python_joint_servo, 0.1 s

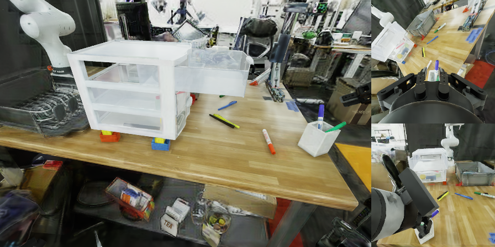R joints -252 -102 146 -117 -41 -71, 378 -129 187, 65 42 -63, 6 -86 -51, 34. Camera 126 536 423, 76 -35 -55, -41 -91 1
arm.servo_j([-4.397, -1.784, 2.553, -2.042, -0.719, -1.247])
arm.gripper.move(0.034)

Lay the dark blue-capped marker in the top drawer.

arm.servo_j([-4.430, -1.783, 2.565, -2.069, -0.737, -1.294])
